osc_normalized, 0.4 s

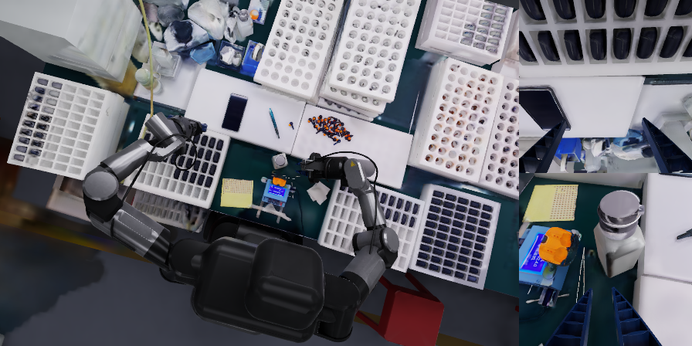R 372 -67 64, -15 68 -72, 98 21 0, 23. L 428 399 140, 34 0 -94, 0 100 0, 89. Camera 245 76 1287, 5 1 -100, 27 -96 1

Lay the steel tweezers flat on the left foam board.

[-0.167, -0.004, -0.116, 0.026, 0.003, 0.163, 0.54, 0.000, 0.000, 0.000, 0.000, 0.000, 0.000, -0.77]
